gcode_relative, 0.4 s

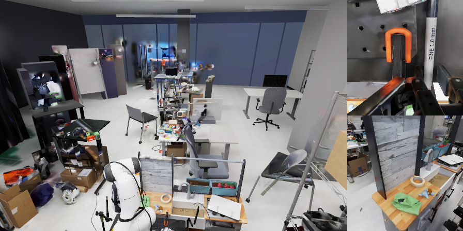R 311 183 329, 0 -11 -99, -1 99 -11, 26. Camera -661 -335 1710, 91 15 -40, 16 -99 0

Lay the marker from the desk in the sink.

G91 G1 X-0.2 Y-0.5 Z0.1 A0.0 B0.0 C0.0 S26.5
